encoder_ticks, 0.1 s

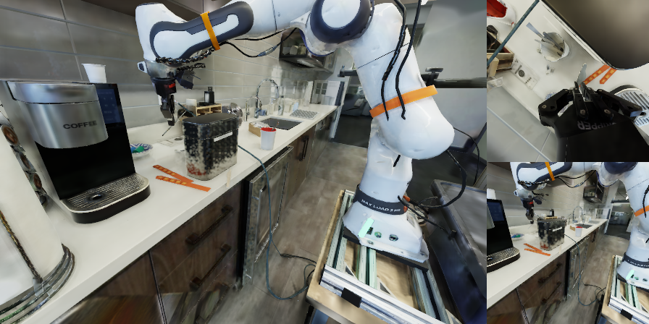R joints 14 30 7 -77 -21 112 -17, 714 192 196, 17 -21 -96, -66 70 -27, 12. Camera 90 635 354, 49 -77 -40, -83 -55 5
2212,2386,2130,1177,1811,3320,1854,12

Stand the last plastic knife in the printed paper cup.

2192,2428,2136,1251,1813,3239,1721,0
